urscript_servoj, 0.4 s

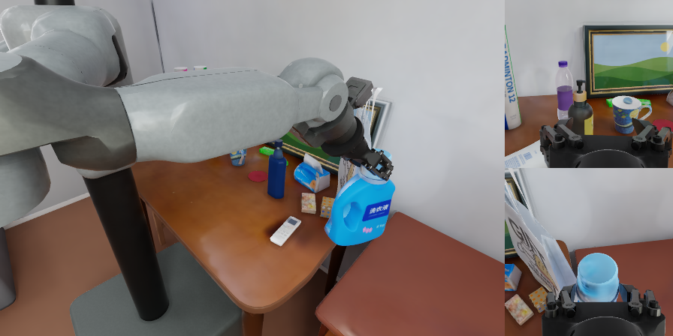R joints 38 -30 -71 112 87 -41 3, 416 -588 314, 73 -10 -68, -14 -99 -1, 65. L joints 125 -74 -36 -135 -10 -2 0, 297 209 211, 95 -15 -28, -15 -99 1, 89. Camera -108 -781 614, 56 65 -51, 76 -65 0
servoj([0.6607, -0.5317, -1.2421, 1.9569, 1.5160, -0.7075, 0.0567]) # right
rq_move(70) # right
servoj([2.1769, -1.2917, -0.6227, -2.3620, -0.1766, -0.0318, 0.0005]) # left
rq_move(0) # left

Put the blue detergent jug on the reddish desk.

servoj([0.5978, -0.3547, -1.3552, 1.8485, 1.8077, -0.4410, 0.5131]) # right
rq_move(185) # right
